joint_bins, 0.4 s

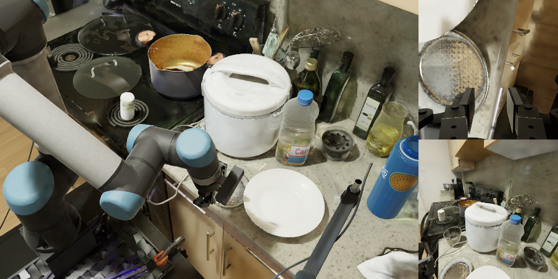R joints -247 -91 133 -136 -74 13, 341 -293 59, 28 5 -96, -94 -17 -28, 28. Camera -101 -677 925, 49 45 -74, 68 -74 0

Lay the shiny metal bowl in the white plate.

137 158 136 88 127 137 84
